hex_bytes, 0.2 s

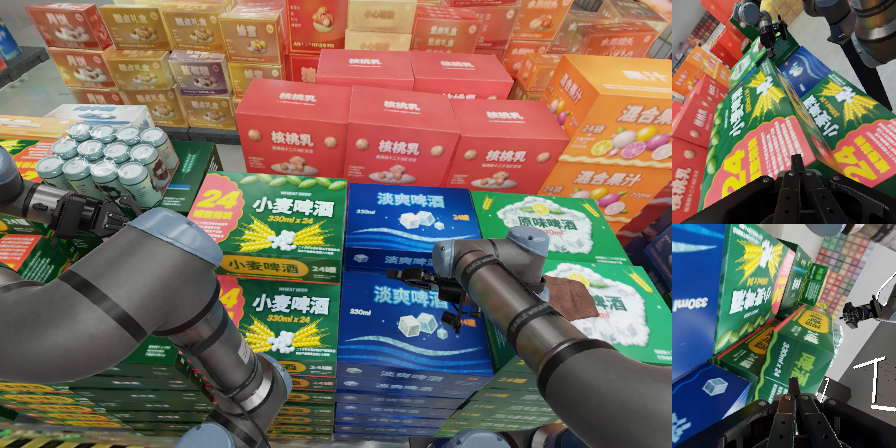R 152 684 461, -92 20 35, -31 -90 -31, 0. L -397 587 504, 84 53 13, -29 63 -71, 1. Camera 1857, 2 74 67, 100 -2 0

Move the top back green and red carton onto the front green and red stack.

8297B58598707D385EFFD79683A7EB82B802779FC7
